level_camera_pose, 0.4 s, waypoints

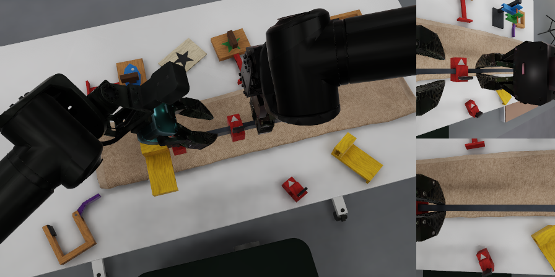R 103 722 297, 0 100 0, 23 0 -97, 10. L 5 696 277, 70 70 16, 23 -1 -97, 35. Camera 856, 0 94 34, 100 0 0
R526680324500600500523500403010 L501674319570570516523499403035

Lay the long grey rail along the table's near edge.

R526680324500600500523500403000 L508682320570569517524500403034
